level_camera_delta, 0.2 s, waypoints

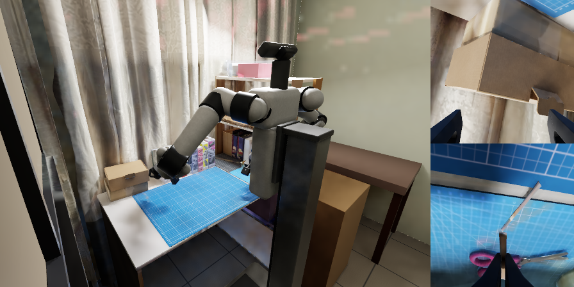R 236 603 1112, 15 97 21, -77 -2 64, 3. L -321 519 987, -70 57 44, -39 21 -90, 61. Camera 679, 0 34 94, 100 0 0

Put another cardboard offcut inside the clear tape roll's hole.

R499496524506516507497 L500500500500500500499
